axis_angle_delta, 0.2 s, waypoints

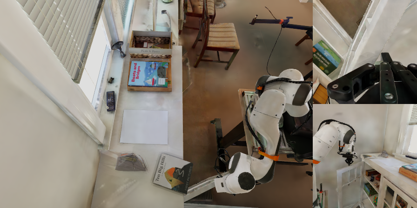R 377 519 -119, -3 2 -100, -81 59 4, 0. Camera 763 595 1024, 4 -46 -89, -100 -9 1

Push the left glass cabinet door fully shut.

position: 1.6 -3.7 -0.1; rotation: 0.02 -0.69 -0.73 7.0; gripper: 0.0
